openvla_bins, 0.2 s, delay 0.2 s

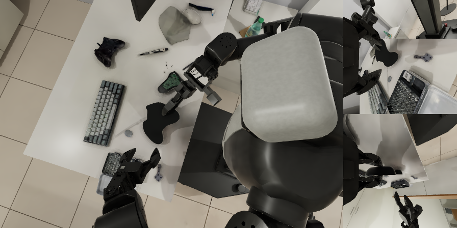R -24 -6 880, -60 66 46, -42 22 -88, 31. L -99 135 806, 25 -46 85, -95 7 31, 87. Camera 940, 0 -20 -98

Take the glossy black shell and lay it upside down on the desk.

132 127 139 136 137 127 189 131 138 132 104 141 85 237
